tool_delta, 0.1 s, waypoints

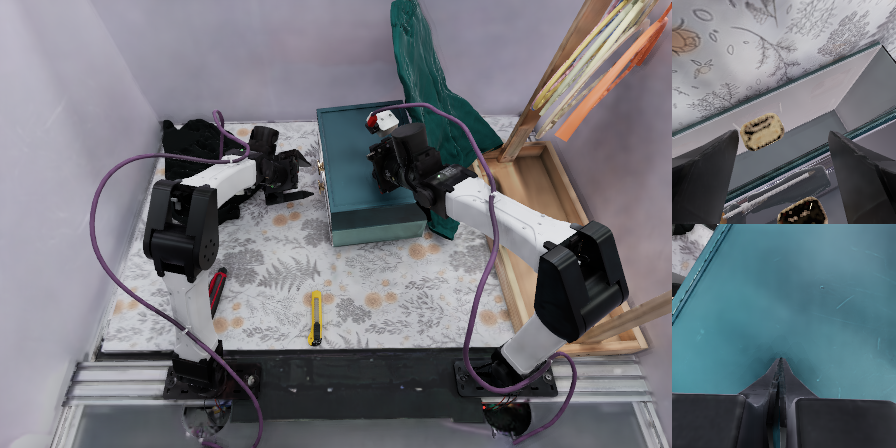R 69 670 542, -44 52 73, 85 -2 53, 0. L -103 788 616, 33 84 43, -11 -42 90, 71. Camera 853, -3 85 52, 100 3 0

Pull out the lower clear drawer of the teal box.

R470497502501487500500 L518482511508505495501
